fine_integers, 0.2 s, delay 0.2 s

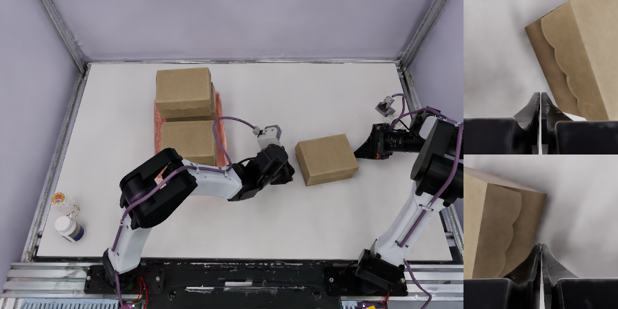R 367 -342 32, 39 74 -56, 44 -68 -59, 2. L 304 -135 42, 65 -54 -54, -21 -81 55, 1. Camera -175 11 956, 50 2 -87, 1 -100 -2
36701,-34201,3238,-22283,-3391,-7131,195,30396,-13468,4178,23209,241,9628,112

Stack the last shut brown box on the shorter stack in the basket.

36356,-33948,3056,-22204,-3266,-7017,212,31677,-14263,3138,23279,1295,9338,164
